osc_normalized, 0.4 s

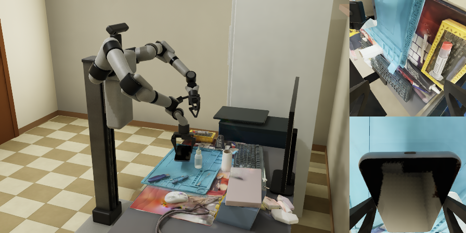R 397 -109 62, 7 -20 -98, 97 23 2, 78. L 368 201 162, 33 -65 -69, -19 67 -72, 89. Camera 900 -1663 843, -31 89 -34, 94 33 0

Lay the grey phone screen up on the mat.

[0.034, -0.002, -0.075, -0.040, 0.018, -0.003, 0.17, -0.003, 0.021, 0.003, 0.030, -0.023, -0.011, -1.00]
